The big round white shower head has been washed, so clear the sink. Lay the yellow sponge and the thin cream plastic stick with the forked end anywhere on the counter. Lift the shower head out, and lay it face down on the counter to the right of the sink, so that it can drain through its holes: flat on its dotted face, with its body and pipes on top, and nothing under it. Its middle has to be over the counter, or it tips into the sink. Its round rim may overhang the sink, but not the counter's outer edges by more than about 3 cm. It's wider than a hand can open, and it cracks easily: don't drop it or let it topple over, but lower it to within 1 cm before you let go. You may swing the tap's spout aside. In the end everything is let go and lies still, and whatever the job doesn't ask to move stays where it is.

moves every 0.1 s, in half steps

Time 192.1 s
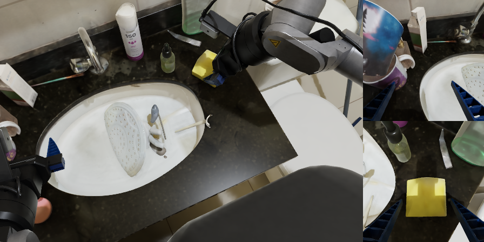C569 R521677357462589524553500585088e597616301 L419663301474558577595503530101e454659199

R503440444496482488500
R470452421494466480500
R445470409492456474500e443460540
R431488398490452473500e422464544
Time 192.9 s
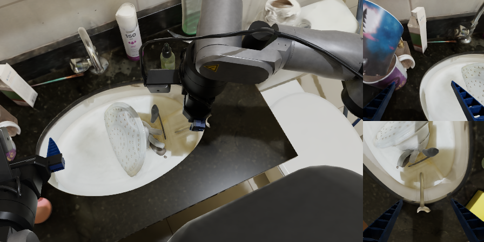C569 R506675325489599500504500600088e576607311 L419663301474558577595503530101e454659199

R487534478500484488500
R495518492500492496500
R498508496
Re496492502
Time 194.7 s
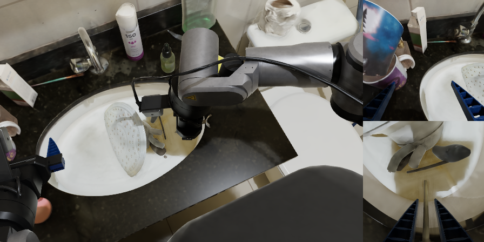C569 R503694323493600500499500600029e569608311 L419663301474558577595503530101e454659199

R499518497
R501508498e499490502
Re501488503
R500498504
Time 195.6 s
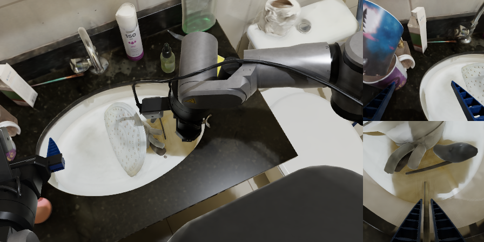C569 R503695323493600500499500600012e569608312 L419663301474558577595503530101e454659199

R501500498500500500485
R500500500500500500492
R513486498500500500492e512474507
R524472498500500500492e525462508
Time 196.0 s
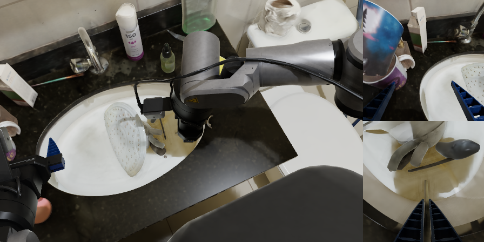C569 R505694322493600500499500600009e571605312 L419663301474558577595503530101e454659199

R536456506501500503493
R538448502501500505493
R542440504501498510493
R544436501500498512493
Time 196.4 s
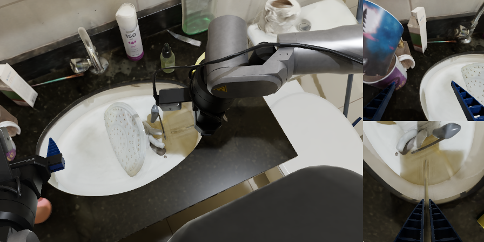C569 R513683323489599500498500600009e581598312 L419663301474558577595503530101e454659199

R536450503501500510492
R526466499500498507492
R513484498
R504496500
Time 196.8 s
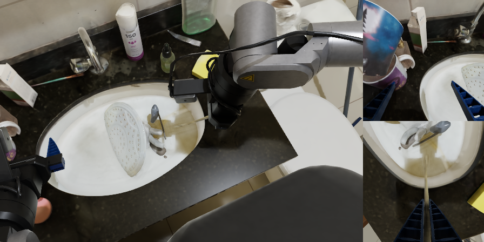C569 R518677323485599500497499600009e591593310 L419663301474558577595503530101e454659199

hold
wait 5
R499486478498492515493
R500472458496484530493
R496464430493478543493
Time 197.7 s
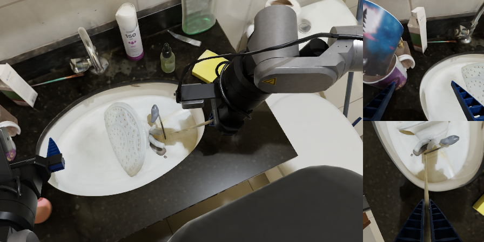C569 R516673317469595496488501599009e598592307 L419663301474558577595503530101e454659199

R486462407492472551493
R462484400490476543493
R442506402489482531493
R424516401492482525493
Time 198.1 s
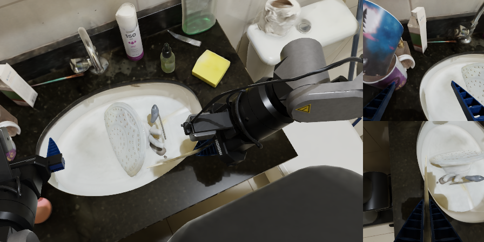C569 R506669298444581484472500596009e607593301 L419663301474558577595503530101e454659199

R421520403491482523493e469576512
R429526413491484518493e467582508
R437530427492488516493
R461534453494492510493
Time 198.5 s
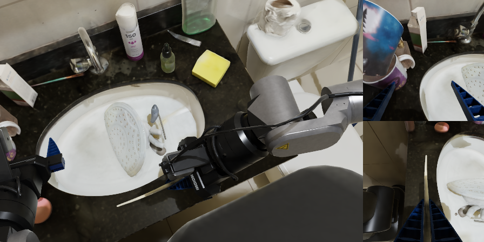C569 R492674281436572474461499592009e601607303 L419663301474558577595503530101e454659199

R481540477
R489538491
R492532490498498499493
R496520495
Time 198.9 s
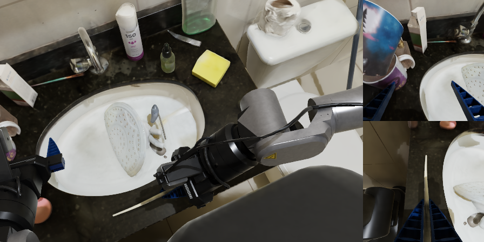C569 R489680279436571472460500592009e598612303 L419663301474558577595503530101e454659199

R500510500
R500504500
hold
hold
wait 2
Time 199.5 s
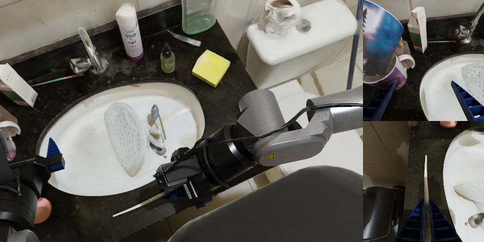C569 R489681279436571472460500592009e597613303 L419663301474558577595503530101e454659199

hold
hold
R500500500500500500540
R500500500500500500540
R502474501500500500539
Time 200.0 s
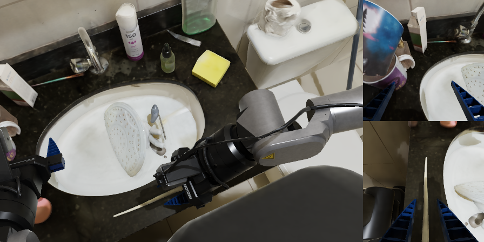C569 R490681279436572472460501592043e597612303 L419663301474558577595503530101e454659199

R504448500500500500519
R498426520514486504506
R493422538527470505500
R486446559541456506500
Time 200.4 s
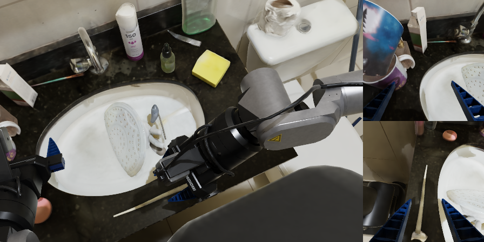C569 R490669283440574471446489584056e596605306 L419663301474558577595503530101e454659199

R480474572550446507500
R479488574551444505500
R477486573551444508500e458502515
R477486573550444507500e460504513
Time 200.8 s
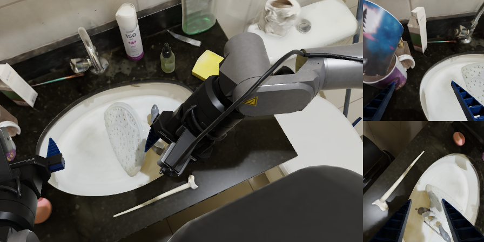C569 R487667298448582476419461544056e589602309 L419663301474558577595503530101e454659199

R477486570550444507500
R475492569550446507500
R475500569548446506500
R473524561543452502500
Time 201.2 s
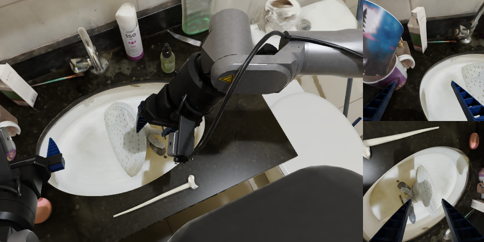C569 R482667312452587486413451492056e581602311 L419663301474558577595503530101e454659199

R470542557538460502500
R475540538527470502500
R482530526518478501500
R489514514509488501500e489516498
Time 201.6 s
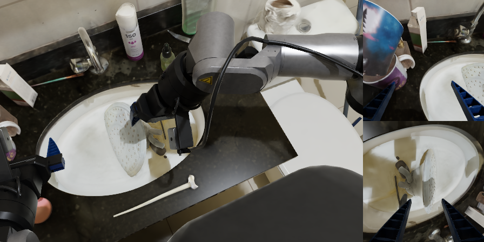C569 R478675320453588492418454466056e576605312 L419663301474558577595503530101e454659199

R497502505e497512498
hold
hold
hold
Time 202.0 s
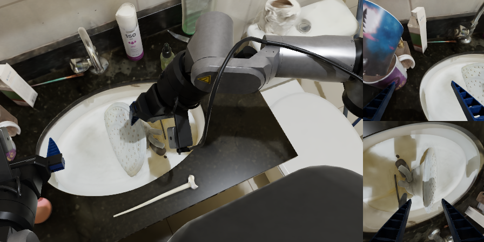C569 R478675320453588493418454465056e575607311 L419663301474558577595503530101e454659199

hold
R491516499
R483532497
R478542494
R478544494
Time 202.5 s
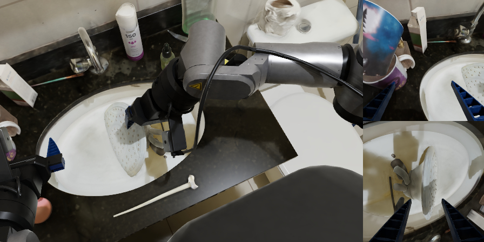C569 R474681320453588493418454465056e572610311 L419663301474558577595503530101e454659199

R481540496
R486534496
R488528497
R488526497
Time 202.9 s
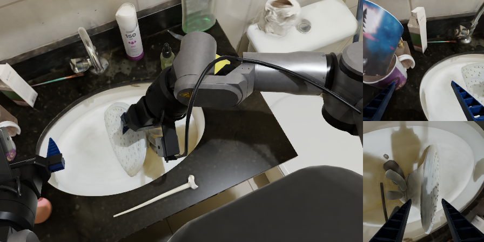C569 R471687319453588493418454465056e568613310 L419663301474558577595503530101e454659199

R494516499
R498506499
hold
hold
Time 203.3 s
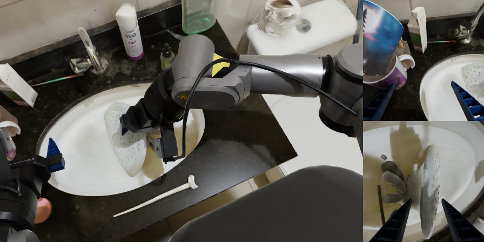C569 R470688319453588492418454465056e567614310 L419663301474558577595503530101e454659199

R502502501500500500460
R503502502500500500460
R503502502500500500460
R504504500500500500460
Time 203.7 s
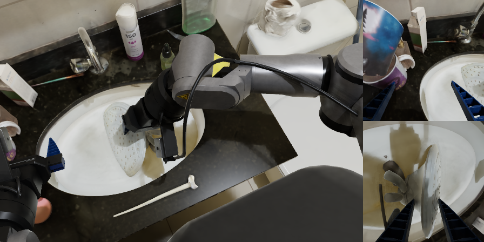C569 R470688319453588493419454465043e567614310 L419663301474558577595503530101e454659199

R504502500500500500460
hold
R505484496500500496490
R507466492500498493490
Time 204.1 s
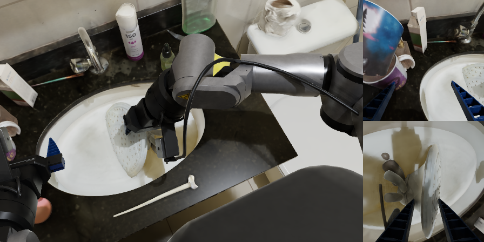C569 R472687318456589492417456465043e567613310 L419663301474558577595503530101e454659199

R505448491500496493490
R500436493501496494490
R505428496502494492490
R511424497501492491490
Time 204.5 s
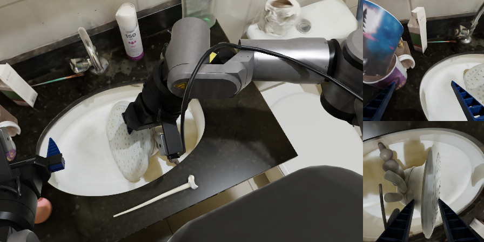C569 R475677316463593490415462463043e566607312 L419663301474558577595503530101e454659199

R509434501501494494490
R504448500502496497490
R500468500
R498484499
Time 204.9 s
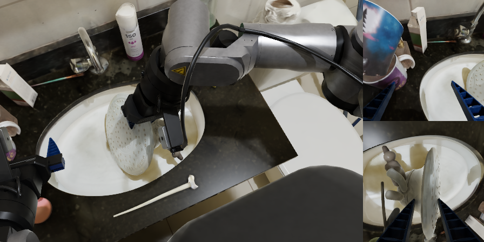C569 R477670317467594490415465461042e566602313 L419663301474558577595503530101e454659199

R496490500
R496492500
R496492500
R496492500
R496492500
R497494498
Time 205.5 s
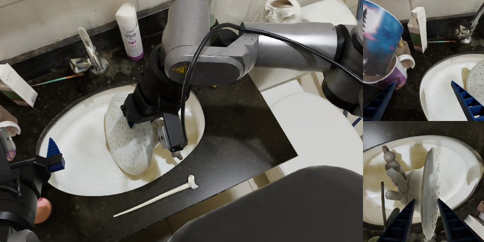C569 R477669317466594490415465461042e566601313 L419663301474558577595503530101e454659199

R498496499
hold
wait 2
R502474501
R503448502
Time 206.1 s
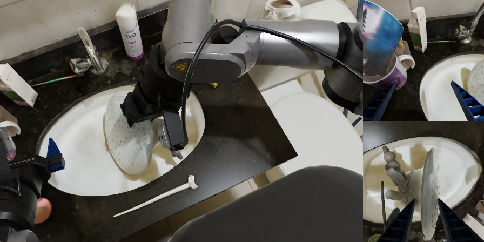C569 R477666316466594489415465461042e566599313 L419663301474558577595503530101e454659199

R511418504499502495490
R521406503497502489490
R532398510498518485490e496414502
R543398510498534480490e499406497
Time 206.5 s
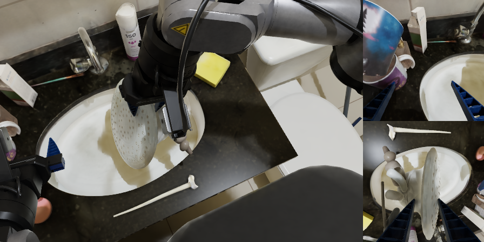C569 R483647316475596488409472470042e565587314 L419663301474558577595503530101e454659199

R555416514501552475490
R556434512500566472490
R557452506499570474490
R553456509499574478490
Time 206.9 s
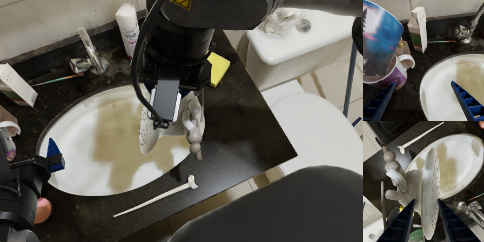C569 R494634317489599495402490519042e566571311 L419663301474558577595503530101e454659199

R551470505498578485490
R546480502499580490490
R544490496497580493490e530462485
R543492495496580495490e531462484
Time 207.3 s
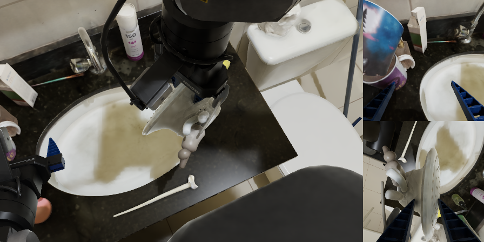C569 R503630316494600497431498572042e571562308 L419663301474558577595503530101e454659199

R543492498499582495490
R543494495498582496490
R539496493494580499490
R540498496491580499490
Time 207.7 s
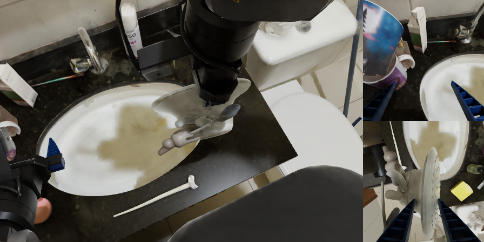C569 R511628314494600497486502599042e578559306 L419663301474558577595503530101e454659199

R539502498489582503490
R538506499487582506490
R536508498485580510490
R535510500484580511490
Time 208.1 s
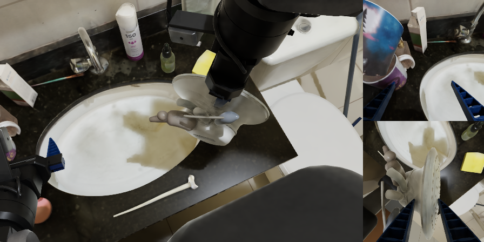C569 R517629314484599493545513589042e590559302 L419663301474558577595503530101e454659199

R535512500484580511490
R535514500481578512490
R525522501477572519490e574534474
R517528506476568525490e575540468
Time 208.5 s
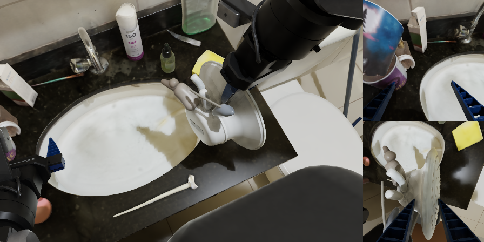C569 R522631314468594492581532549041e604563296 L419663301474558577595503530101e454659199

R515538507474560531490
R516542505474554536490
R534552506475546541490
R547560507480540549490
